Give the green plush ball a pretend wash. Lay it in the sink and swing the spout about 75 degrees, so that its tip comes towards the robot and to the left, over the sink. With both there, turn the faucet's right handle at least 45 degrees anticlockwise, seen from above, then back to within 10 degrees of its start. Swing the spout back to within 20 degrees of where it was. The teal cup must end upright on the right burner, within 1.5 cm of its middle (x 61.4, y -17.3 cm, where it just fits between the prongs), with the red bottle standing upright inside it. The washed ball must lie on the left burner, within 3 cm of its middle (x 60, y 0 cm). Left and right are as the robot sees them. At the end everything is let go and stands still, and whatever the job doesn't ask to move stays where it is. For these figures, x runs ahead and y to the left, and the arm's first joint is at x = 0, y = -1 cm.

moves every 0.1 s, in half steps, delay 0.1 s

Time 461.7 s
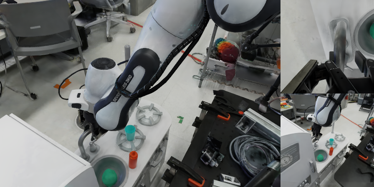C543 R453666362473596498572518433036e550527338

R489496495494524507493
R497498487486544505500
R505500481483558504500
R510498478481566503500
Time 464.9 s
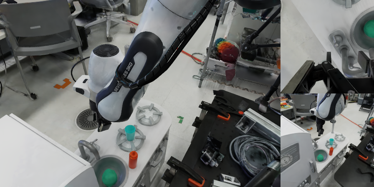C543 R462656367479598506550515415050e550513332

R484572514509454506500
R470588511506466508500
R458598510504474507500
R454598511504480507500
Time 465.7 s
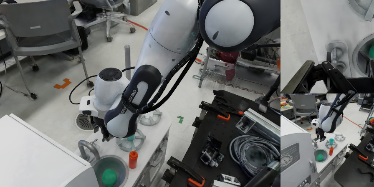C543 R460679369478597505573520435050e548534337

R477500511500496506500
R482496508500496506500
R486496507
R491500504
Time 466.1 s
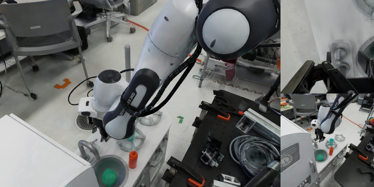C543 R458679370476597506573522435050e548537337

R497502503
R500504502
hold
hold
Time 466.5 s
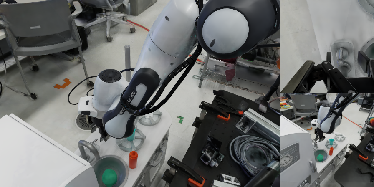C543 R458679370475597505573523436050e549537338

hold
hold
hold
hold
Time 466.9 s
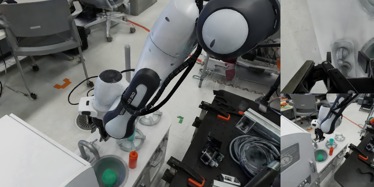C543 R457679370474596505573523436050e549539338

hold
R495512503
R490524506
R486536505
R484546504
R485550502
R485552502
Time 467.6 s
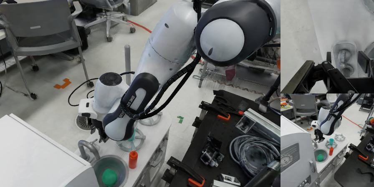C543 R456684371473596505573524436050e549543338

R487538501499500496463
R489524501499500496463
R492512500499500496467
R494504499499500496477
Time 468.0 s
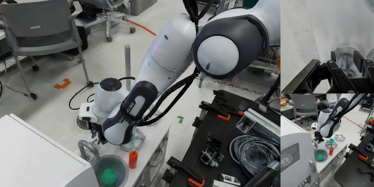C543 R455688371473596505573524436031e549549338

R496504499503486495487
R496504499508472494500
R493504502512456493500
R491506504514446493500
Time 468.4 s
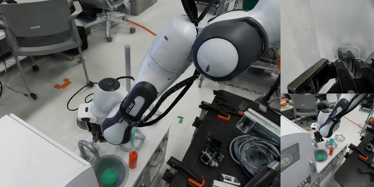C543 R454688371474596506580525445013e549550338

R488506507514440493500
R485506509514438493500
R485504511514438495500
R483504508516438496500
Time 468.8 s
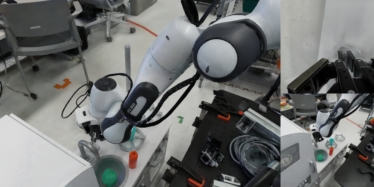C543 R452688372474597506592526471013e550552338

R482504506516438496500
R481506503516438496500
R482506499516438496500
R480506497516438496500
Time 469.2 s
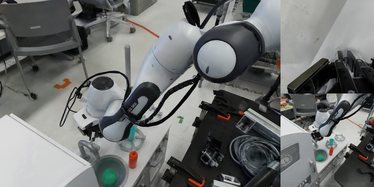C543 R450688373474596506597526503013e551555339

R482506497514442495500
R484506496514446495500
R488504497507464496500
R495504497505480497500
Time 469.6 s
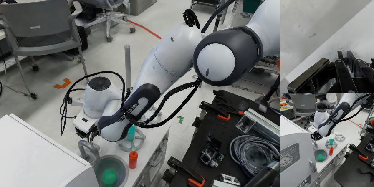C543 R447688372474596506591522535013e552558339

R497504497500490498500
R499504496
R500504494
R501504494
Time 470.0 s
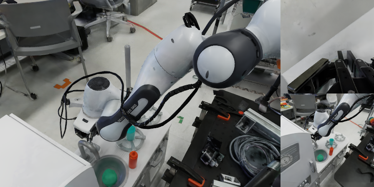C543 R447689373474596506589522539013e552560339

R501502494
hold
hold
hold
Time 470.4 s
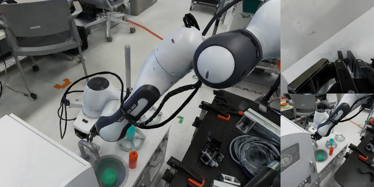C543 R447689372475597505589521539013e553560339

R504500501496516501500
R507500504493530502500
R514500503487548503500
R518498503485560502500
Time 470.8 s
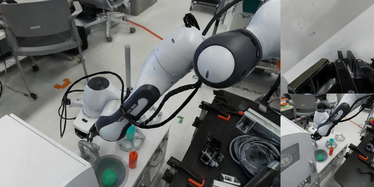C543 R447689372475597505592522533013e553560339

R522498502483566504500
R525496500483570504500
R525492498484572504500
R528488497485572502500
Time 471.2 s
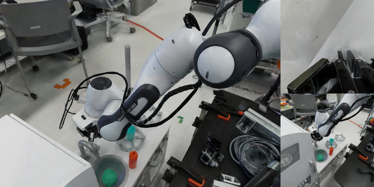C543 R449691373474597504597526498013e553559339

R529484493485572502500
R529482493485572502500
R531482493485572502500
R533482494485572502500
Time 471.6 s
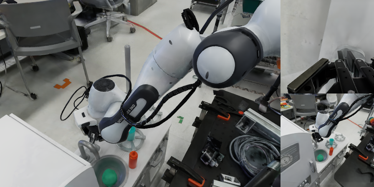C543 R450691372474596503591526468013e552557339

R532482496485568500500
R532482496487564501500
R527480501492546500500
R522480502498530500500
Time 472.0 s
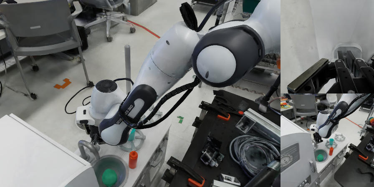C543 R453691370474597503577522440013e550554338

R519480505500518500500e485458486
R517482506502512499500
R515482508504508499500
R515482508504506499500
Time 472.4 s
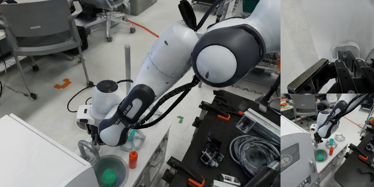C543 R453691370474597503572522434013e549552336

R516484504
R518492501
R519502497
R516508494
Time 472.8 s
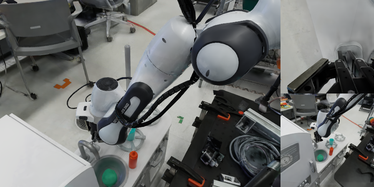C543 R453687372474596506571523433013e548549335

R511512490
R504512491
R500508494
R495504497
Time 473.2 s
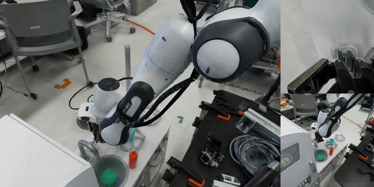C543 R456688371475597505570522432013e548548336

R494502500
R494502500
R495502503
R495502503
R495502503
R495502503
R495502503
R496502501
R496504501
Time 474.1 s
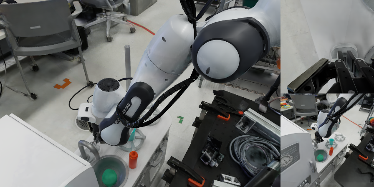C543 R456688370475597505570522432013e548548335

R498504500
R498506500
R499504498
hold
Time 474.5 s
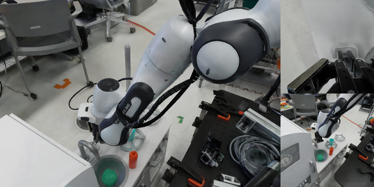C543 R455688371475597505570522432013e548548335

R498500500500498500532
R500498500500498500532
R508472500500500500534
R515448498500502500524
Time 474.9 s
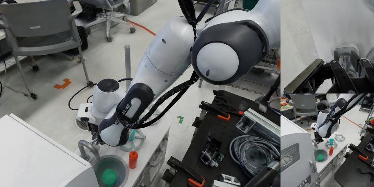C543 R455689370475597505570522432036e548547335

R528404495498504500514
R541368492496508499505
R557340488497510497500
R570324485495512497500
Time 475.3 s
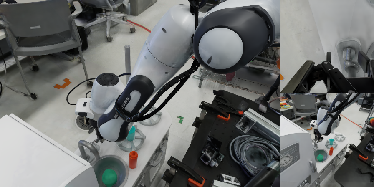C543 R454680371473596506569524431051e548540336

R570342468487536493500
R568366451480558491500
R558404436472578489515
R547436429468588488515
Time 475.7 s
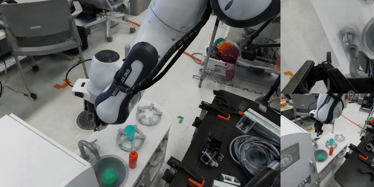C543 R456659369473596505554519418052e549521334

R536458431468594490511
R528468437469596492500
R525474444470596496500
R522476448471598501500
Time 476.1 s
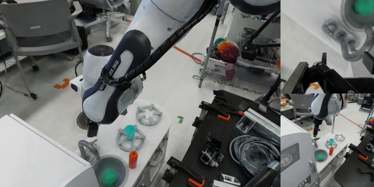C543 R456654359476597499512502401065e548513328

R518482455474590504500
R514488462480582507500
R508514475486560507500
R502536484493544504500
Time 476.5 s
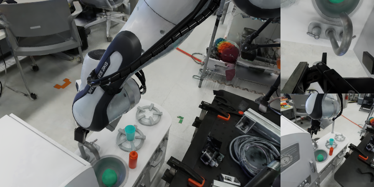C543 R454653351472596496469488406065e546512323

R499550496495526503500
R495558503500516502500
R488558507501510502500
R485554509501506502500
